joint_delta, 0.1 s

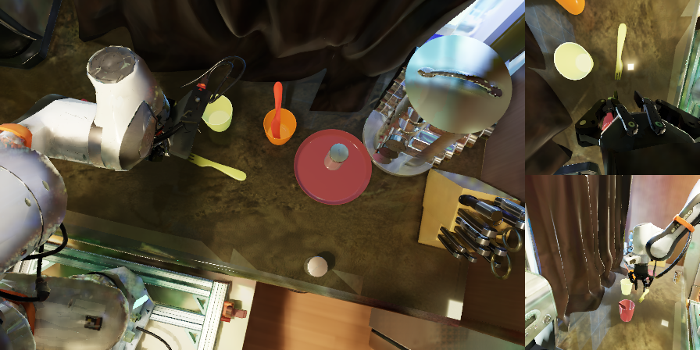R joints 6 -16 -15 -160 -12 143 -84, 356 -55 111, -5 -3 -100, -99 9 5, 41. Camera 146 -314 1024, 20 4 -98, 22 -98 0

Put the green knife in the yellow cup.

R445536578494337534691499
